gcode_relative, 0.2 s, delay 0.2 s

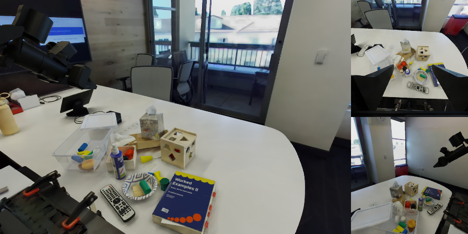R 349 1 483, 79 1 -62, 0 -100 -1, 86. Camera -10 -533 640, 79 44 -43, 48 -87 -1

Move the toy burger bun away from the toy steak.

G91 G1 X14.4 Y14.2 Z-12.5 A0.8 B2.7 C2.5 S85.9
